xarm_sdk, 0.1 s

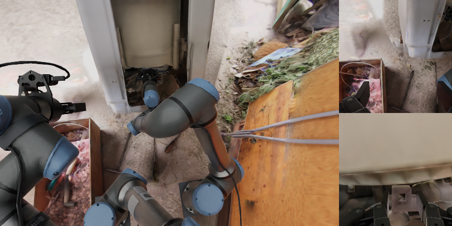R 738 -46 348, 89 -3 -45, -6 -100 -6, 39. L 374 258 672, 47 -4 -88, -4 -100 2, 88. Camera 74 -4 1242, 38 -13 -92, -16 -98 8
right.set_servo_cartesian([738.3, -46.2, 348.2, -172.0, -63.0, -10.7])
right.set_gripper_position(376)
left.set_servo_cartesian([374.5, 257.7, 671.8, 178.8, -28.2, -1.8])
left.set_gripper_position(850)

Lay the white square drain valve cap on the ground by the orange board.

right.set_servo_cartesian([746.2, -46.6, 345.1, -172.0, -63.0, -10.7])
right.set_gripper_position(377)
